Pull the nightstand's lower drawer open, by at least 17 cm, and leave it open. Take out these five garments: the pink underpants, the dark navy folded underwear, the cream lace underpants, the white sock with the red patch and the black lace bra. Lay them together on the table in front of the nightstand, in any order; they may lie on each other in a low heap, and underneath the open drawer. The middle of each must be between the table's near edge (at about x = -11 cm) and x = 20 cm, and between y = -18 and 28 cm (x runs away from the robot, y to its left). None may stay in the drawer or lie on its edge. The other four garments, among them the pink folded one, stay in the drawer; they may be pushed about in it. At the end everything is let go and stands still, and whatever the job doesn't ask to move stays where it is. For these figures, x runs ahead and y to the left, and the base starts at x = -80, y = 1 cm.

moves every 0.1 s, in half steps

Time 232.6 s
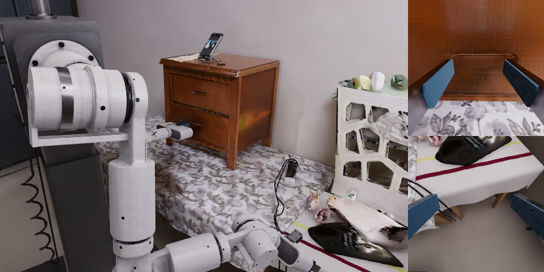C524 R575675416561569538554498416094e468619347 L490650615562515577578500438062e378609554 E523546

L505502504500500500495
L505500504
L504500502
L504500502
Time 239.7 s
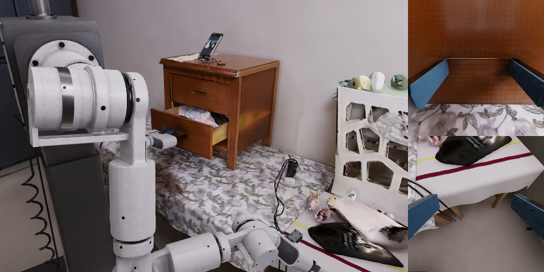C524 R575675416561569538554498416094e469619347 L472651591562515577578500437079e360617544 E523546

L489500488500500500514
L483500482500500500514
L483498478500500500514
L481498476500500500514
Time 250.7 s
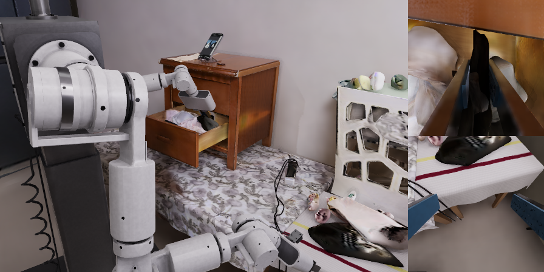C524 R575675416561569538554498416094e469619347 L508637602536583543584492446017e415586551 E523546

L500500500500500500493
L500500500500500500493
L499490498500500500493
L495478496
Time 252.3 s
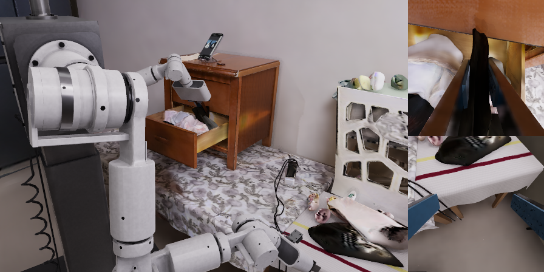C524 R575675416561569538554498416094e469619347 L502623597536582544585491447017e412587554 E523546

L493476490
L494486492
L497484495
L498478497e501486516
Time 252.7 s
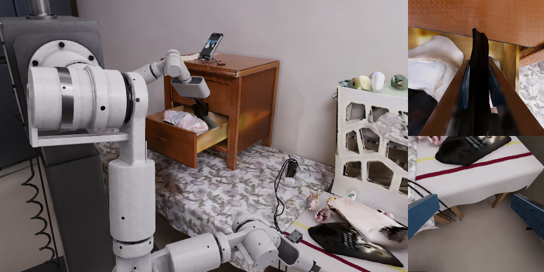C524 R575675416561569538554498416094e469619347 L501619595536582544584491447017e413586554 E523546

L498474497e502484518
L497482499
L499492498
hold
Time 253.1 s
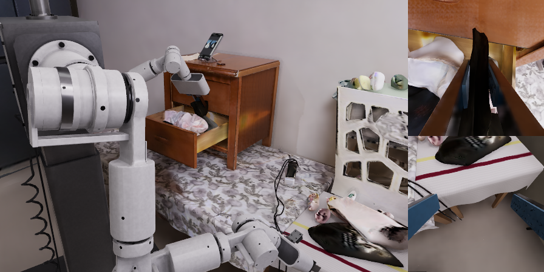C524 R575675416561569538554498416094e469619347 L500616595536582544585491447017e413584556 E523546

hold
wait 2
L503498493500504500490e501500502
L511488473499514503490e502494506
L521474445501530504490e506484513
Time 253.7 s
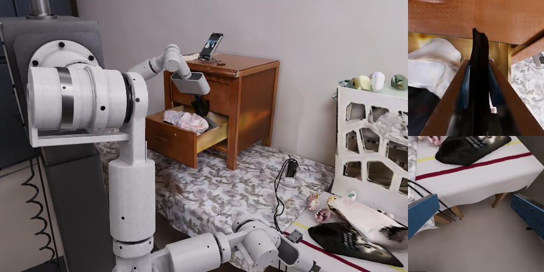C524 R575675416561569538554498416094e469619347 L502614591539582541580492440017e414583557 E523546

L523464417500546507490e507478517
L516464395501556512490e509474520
L503466377505566514490e509468523
L488464368508574516490e508464526
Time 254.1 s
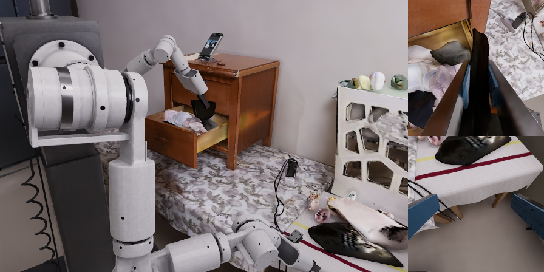C524 R575675416562569538554498416094e468619347 L505608565545586522544500410016e416578561 E523546

L467472366511578519490e510460525
L445486373513580523490e509462523
L426496384514580524490e507462522
L415502403515574526490e506464520
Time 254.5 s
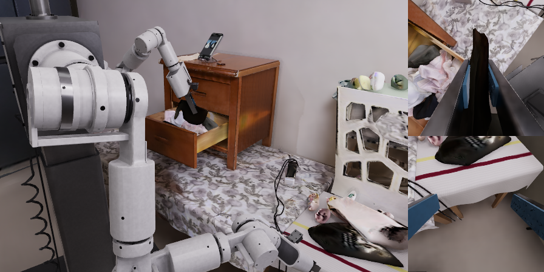C524 R575675416562569538554498416094e468619347 L491605538538592505483513402016e417570566 E523546

L411508425515566526490e506468515
L418508447512554521490e503474515
L436508466508540516490e501482512
L463506484506524508490e500490507
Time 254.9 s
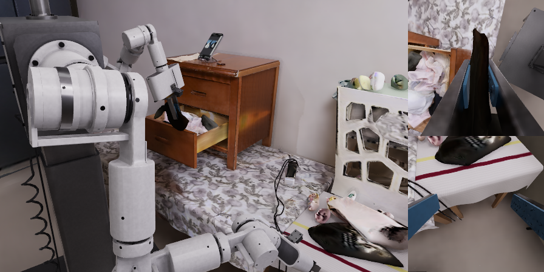C524 R575675416562569538554498416094e468619347 L476606528526597502447515417016e418565569 E523546

L487502495502508503490e499496503
hold
hold
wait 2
L498516504498494501490e494512499
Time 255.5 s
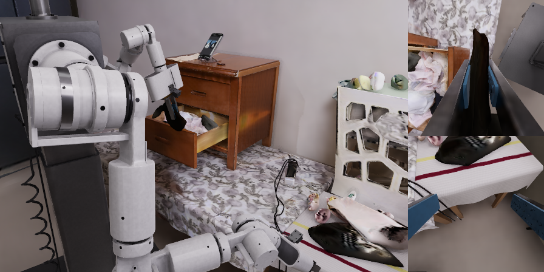C524 R575675416562569538554498416094e468619347 L475607527525597502445516418016e417566569 E523546

L490558514495480506490e480542499
L474610525493462512490e462578494
L452652533495450518490e442602489
L428678532496446522490e424612481
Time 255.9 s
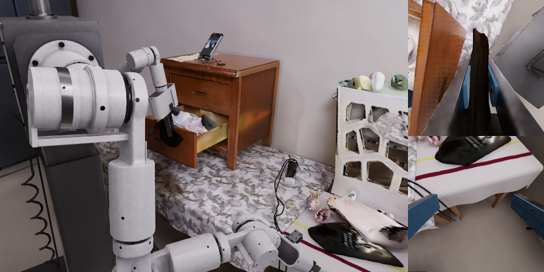C524 R575675416562569538554498416094e468619347 L468632534514599504472508405016e408581567 E523546

L409678530500448522490e415606478
L396664522503454522490e415592475
L405628514504466517490e428570476
L436576505504480509490e453542484
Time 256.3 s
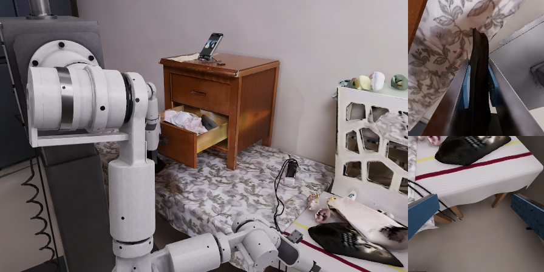C524 R575675416562569538554498416094e468619347 L448663538498600509501509400016e393598563 E523546

L474530501501492504490e483514492
L497506499
hold
hold
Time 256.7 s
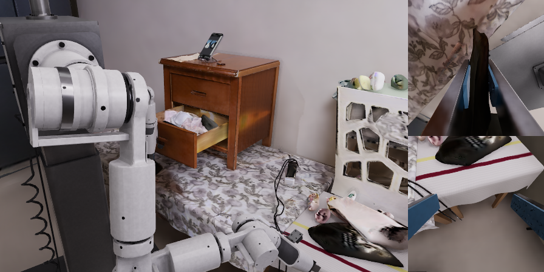C524 R575675416561569538554498416094e469619347 L446665539497600509503509400016e390600563 E523546

hold
L501506504502496499490e494504499
L502520518504488492490e478512500
L503536537509476484490e455522501
L501546555511466478490e437528499
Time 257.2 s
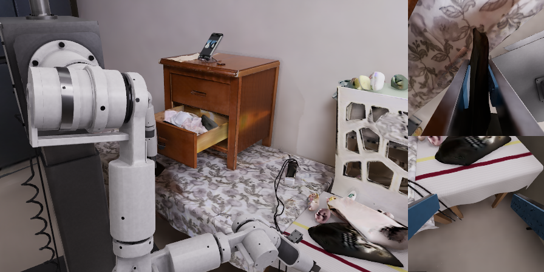C524 R575675416562569538554498416094e468619347 L448670544504599514517513402016e384603562 E523546

L498550569514462474490e421530498
L492546578516462470490e414528498
L482540580517466469490e406524497
L480528581519470470490e410518496
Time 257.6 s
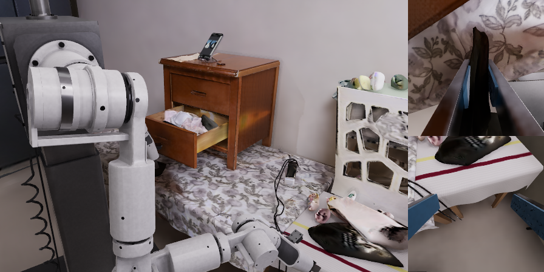C524 R575675416562569538554498416094e468619347 L446679561521593529547516413016e366608562 E523546

L479516572517478472490e417512496
L478506556515484475490e427506496
L481502540512490482490e447502497
L489502522508496490490e470500499
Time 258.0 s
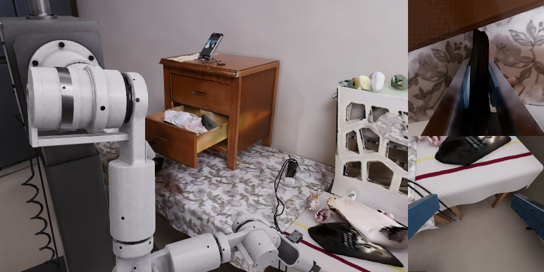C524 R575675416562569538554498416094e468619347 L442681572532586541559516421016e353610561 E523546

L495500506e490500500
hold
hold
hold
hold
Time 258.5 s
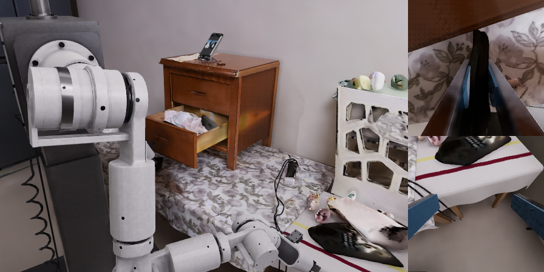C524 R575675416562569538554498416094e469619347 L442680572533585541559516421016e351609561 E523546

L500500500500500500540
L501500502500500500540
L500500500500500500540
L500500500500500500532
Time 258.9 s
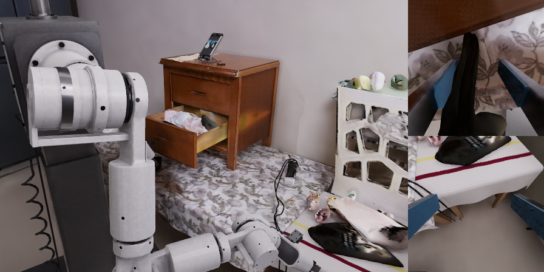C524 R575675416562569538554498416094e469619347 L442680572533585541559516421058e351609561 E523546

L500502500500500500519
L500500500500500500506
hold
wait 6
L499500498497498502500e507500500
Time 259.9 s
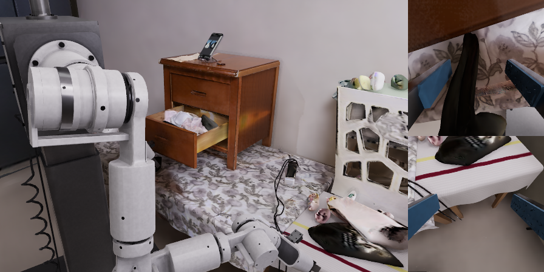C524 R575675416562569538554498416094e469619347 L442681572532585541559515421070e352609561 E523546

L495496493493492507500e521500503
L492490484487488513500e538498503
L490484471481486518500e552496506
L485474460479488522500e561492507
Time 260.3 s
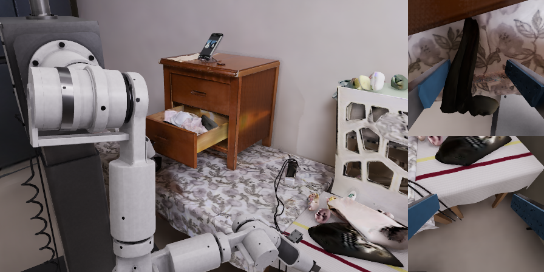C524 R575675416561569538554498416094e469619347 L438678568519592534564515425070e359609562 E523546

L482464449476494526500e565490507
L482458445479498526500e564488505
L481456450482502524500e557486505
L483462461485504517500e542486505
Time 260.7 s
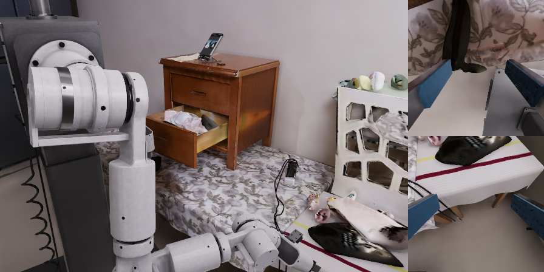C524 R575675416561569538554498416094e469619347 L434670558501598520563515424070e371606564 E523546

L490474475491504511500e525492505
L496490491496502505500e513496501
L501498497
hold
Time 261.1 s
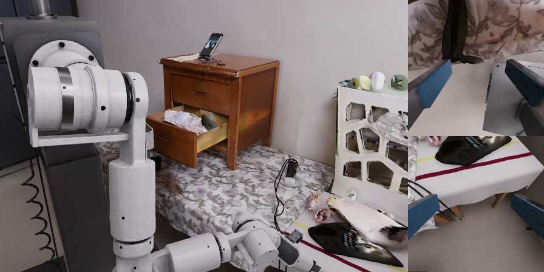C524 R575675416561569538554498416094e469619347 L434668555498598518562515423070e375605564 E523546

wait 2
L507490496498506501500e508494504
L528470491494522502500e531478517
L553442486491542501500e557458531
L567416481491558504500e577436542
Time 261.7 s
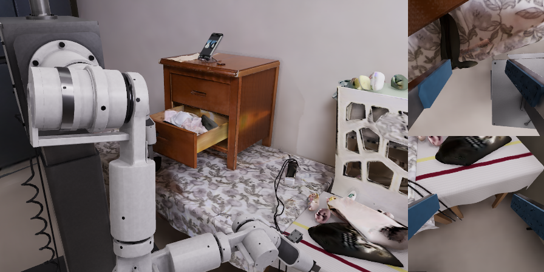C524 R576675416561569538554498416094e469619347 L441659553500599513542512410070e382598569 E523546

L568396478489570505500e587416547
L559384480492574506500e582402546
L545382484495570506500e576396540
L529392483495562506500e560400532
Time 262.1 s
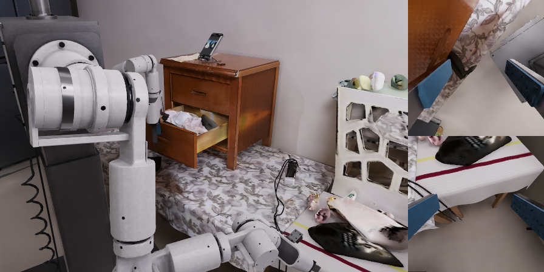C524 R575675416561569538554498416094e469619347 L452635548500600506489506401070e399579577 E523546

L518414488498548504500e542418522
L507448493499530503500e523450513
L502478499500510500500e508480504
hold
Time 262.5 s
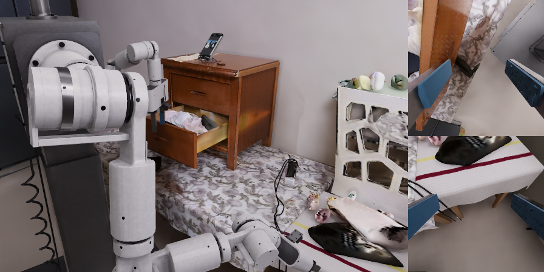C524 R576675416561569538554498416094e469619347 L454625547500600506470505405070e404569580 E523546

hold
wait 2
L506500501e503498498
L518500509500504500500e508496497
L535500520502508499500e512490497
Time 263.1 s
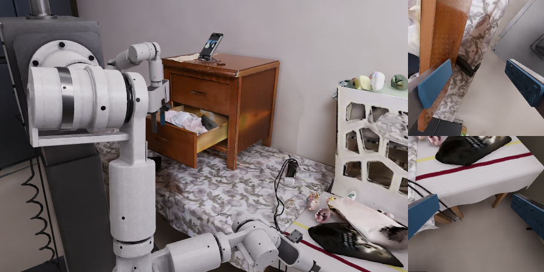C524 R576675416561569538554498416094e469619347 L455626548499600506468505406070e405569580 E523546

L548498528501508497500e515486494
L561494536501512497500e517482493
L566494544501514497500e523478491
L570492549502514496500e523476491
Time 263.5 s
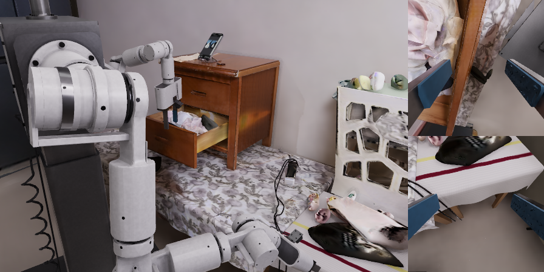C524 R575675416561569538554498416094e469619347 L468625557501600507458506409070e409565578 E523546

L566492554502514496500e524476489
L561490555502516496500e522476490
L555492557502516499500e522474490
L548492552502516499500e521476488
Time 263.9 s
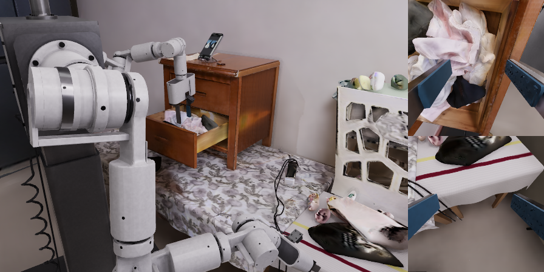C524 R575675416561569538554498416094e469619347 L481624569504600507447508416070e414559576 E523546

L539492546502512499500e516478492
L529494539502510499500e513482494
L522496529501508497500e508488494
L511498517502506499500e503494498
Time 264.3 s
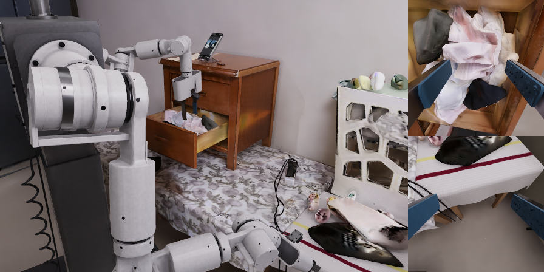C524 R575675416561569538554498416094e469619347 L487623576505600508441509420070e416556574 E523546

L503498505e502496499
hold
hold
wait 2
L507510500
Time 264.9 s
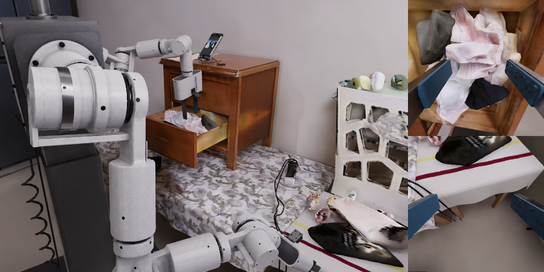C524 R575675416561569538554498416094e469619347 L488623577506600508441510420070e417556574 E523546

L513520501500502500500
L510516500
L506518501e507522481
L508524502e507528478
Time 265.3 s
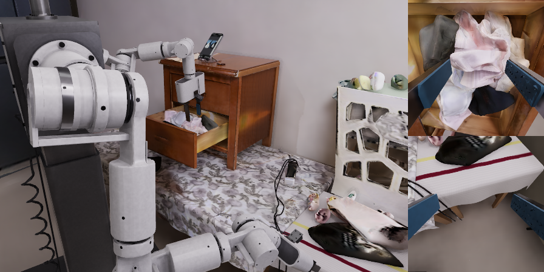C524 R575675416561569538554498416094e469619347 L491626577507599509440511421070e418557571 E523546

L504518499
L503514501
L501522502
L501526502
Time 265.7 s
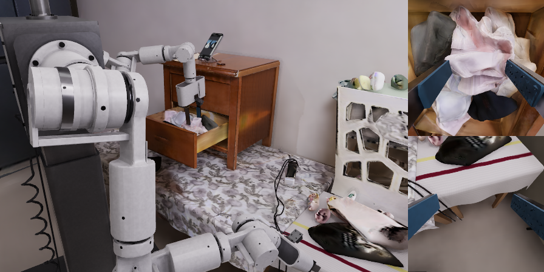C524 R575675416561569538554498416094e469619347 L491630578506599508440510421070e419560570 E523546

L501528502
L501526502
L501524502
L501514502
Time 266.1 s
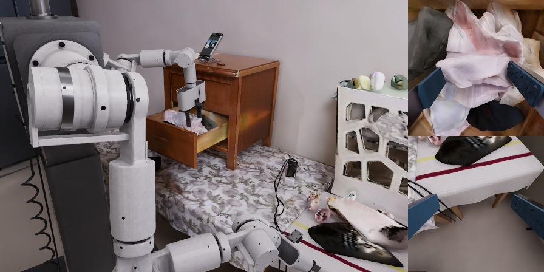C524 R575675416561569538554498416094e469619347 L491635578506599508440510420070e419562569 E523546

L500506500
Le501508494
L500500500498502501494
L500500500498502501494
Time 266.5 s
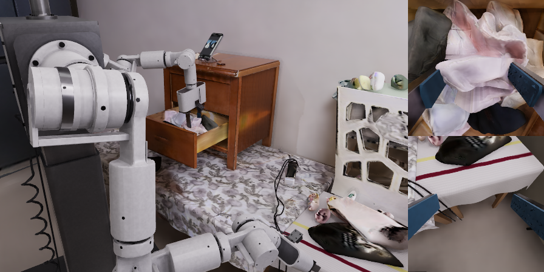C524 R575675416561569538554498416094e469619347 L491636578506599508439510421067e419563568 E523546

L500500500500500500489
L500500500500500500489
L500500500500500500489
L500500500500500500489
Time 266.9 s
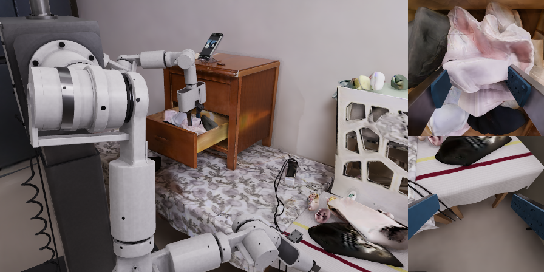C524 R575675416561569538554498416094e469619347 L492636578506599508439510421052e419563568 E523546

L498502501500500500489
L500500500500500500489
L500500500500500500489
L500500500500500500489
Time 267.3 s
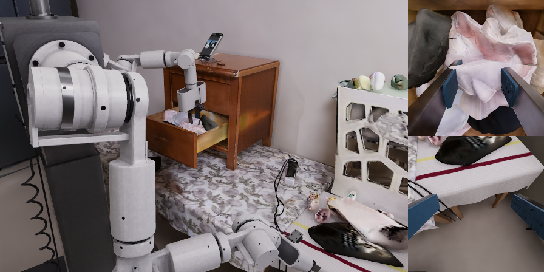C524 R575675416561569538554498416094e469619347 L492636578507599508439510421038e419563568 E523546

L500500500500500500489
L500500500500500500489
L500500500500500500489
L500500500500500500489
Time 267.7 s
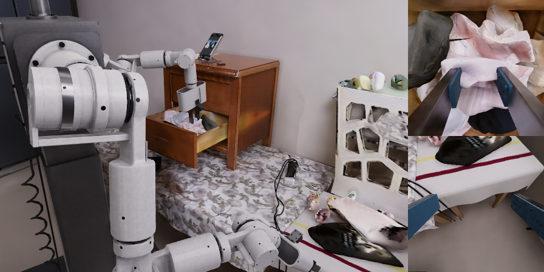C524 R575675416561569538554498416094e469619347 L492635578507599508439511421033e419562568 E523546

L500500500500500500489
L500500500500500500494
L500502500500500500494
L499488498500500500494
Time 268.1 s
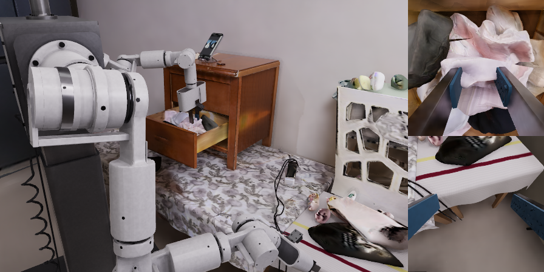C524 R575675416561569538554498416094e469619347 L492635578507599508439510422032e419562568 E523546

L499476498500500500504
L499474498
L499476498
L499474498
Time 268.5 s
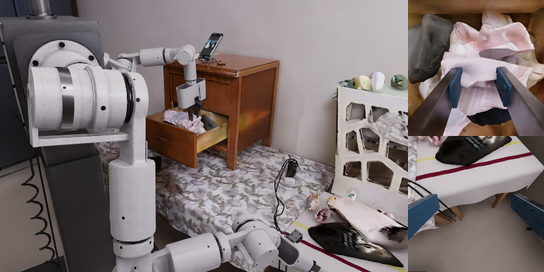C524 R575675416561569538554498416094e469619347 L491631576506600508438510422032e419561568 E523546

L499472498
L499472498
L499476498
L499488498e501506497
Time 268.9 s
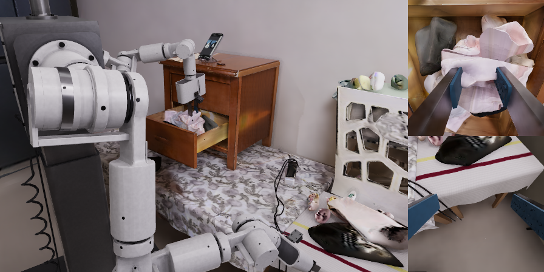C524 R575675416561569538554498416094e469619347 L491625577506599508439510421032e420559569 E523546

Le499510496
hold
hold
hold
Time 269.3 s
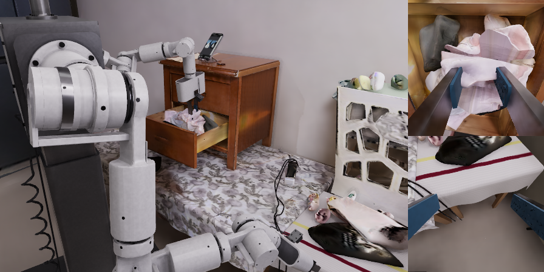C524 R575675416561569538554498416094e469619347 L491625577507599508440510421032e419559569 E523546

L504494499498502497500e498500504
L517478493498508489500e491494516
L529460483496516483500e485484527
L535442474495524479500e479476536
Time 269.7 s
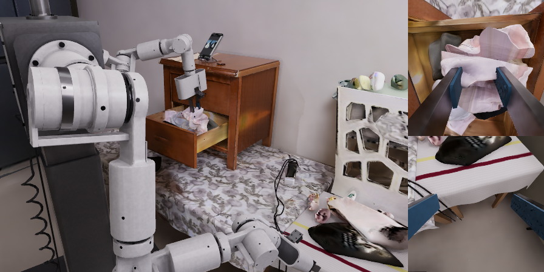C524 R575675416561569538554498416094e469619347 L495619573515599504433513427032e417557573 E523546

L533428456495532475500e472470544
L521420438491536472500e462466550
L500420422490540475500e457462554
L477428409490544478500e454458550
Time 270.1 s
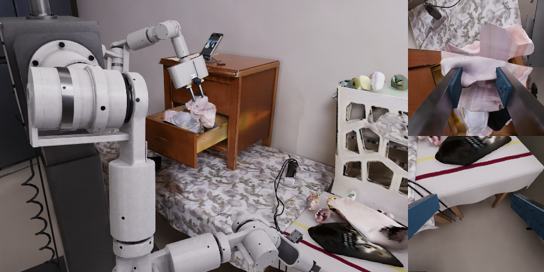C524 R575675416561569538554498416094e469619347 L498602558534594490418524447032e409550583 E523546

L451438400489546483500e449458549
L429450396488544489500e450458544
L415460400487540495500e451460538
L409470412489534498500e454464531
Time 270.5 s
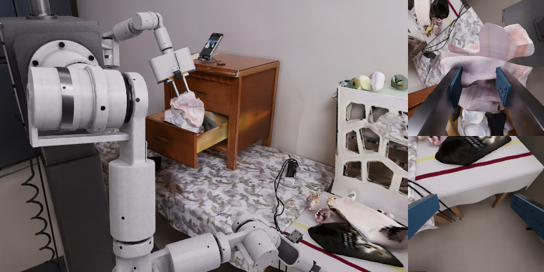C524 R575675416561569538554498416094e469619347 L482592535534589470407527474031e399541592 E523546

L415480425490528500500e461472524
L428486445491522501500e469480519
L459492472496510501500e481488511
L486498490e491496504
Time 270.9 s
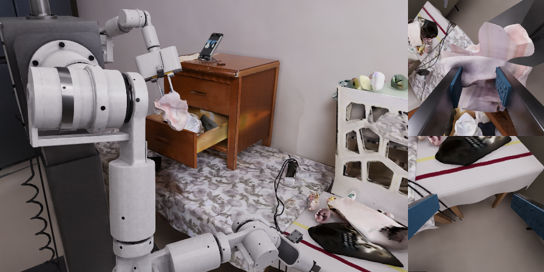C524 R575675416561569538554498416094e469619347 L470589525529587461404526485031e394537595 E523546

hold
hold
hold
hold
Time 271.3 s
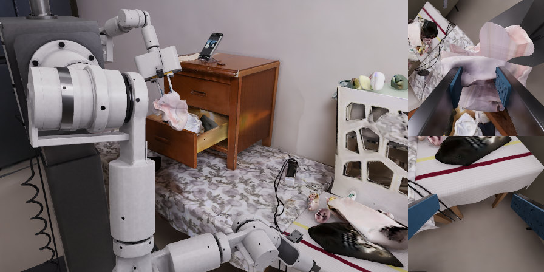C524 R575675416561569538554498416094e469619347 L470589525529587461404526485031e394537595 E523546

hold
L498508501e502506499
L496530505505500504500e508522494
L495558511511498509500e522542485
L495584513516498513500e529564478
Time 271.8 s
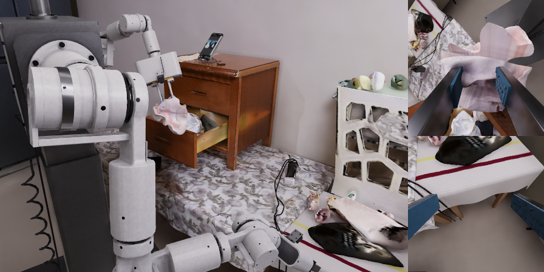C524 R575675416561569538554498416094e469619347 L469597528527591467404523485031e396543593 E523546

L491600516519496514500e530580470
L486608515521494513500e526592463
L483612511523492513500e525602454
L482606510522488511500e519606446
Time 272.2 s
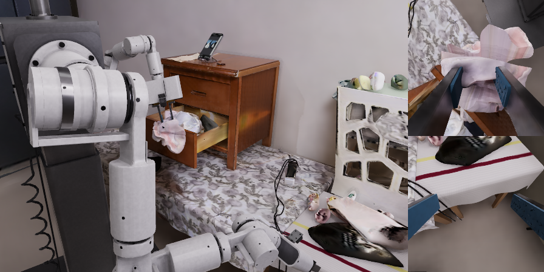C524 R575675416561569538554498416094e469619347 L466620531519597484403516482031e401562585 E523546

L479598505521486510500e510606440
L474588501518484509500e504600435
L473576496517484508500e497592435
L471562493514484507500e495578438
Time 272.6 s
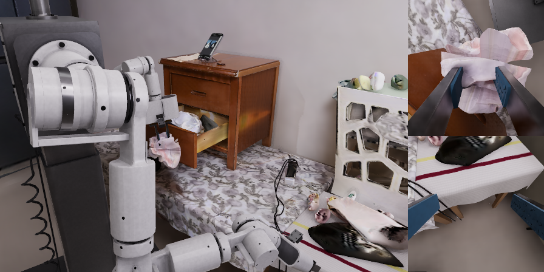C524 R575675416561569538554498416094e469619347 L461638532513599500405513472031e402582572 E523546

L475546495513484505500e492562445
L479532495509488503500e494546458
L488518496504494502500e494526477
L496508498e496510491
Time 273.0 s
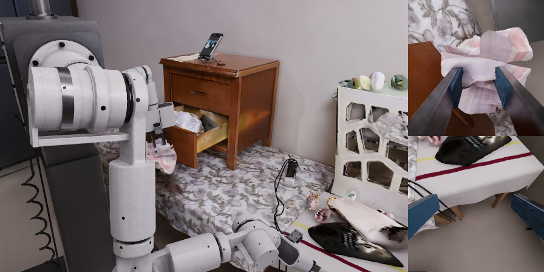C524 R576675416561569538554498416094e469619347 L457644531510599506407512466031e401591565 E523546

hold
hold
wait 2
L501510504499494498500e493506500
L503536515499482496500e474522498
